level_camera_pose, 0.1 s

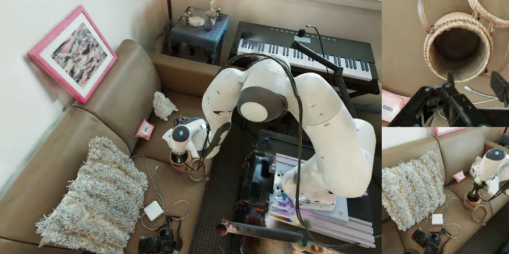R -69 1029 452, -8 98 18, 4 18 -98, 52. Camera 1199, 0 85 52, 100 0 0
R483757363492598518504518402052

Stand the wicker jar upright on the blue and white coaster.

R484755354496600503503503400052
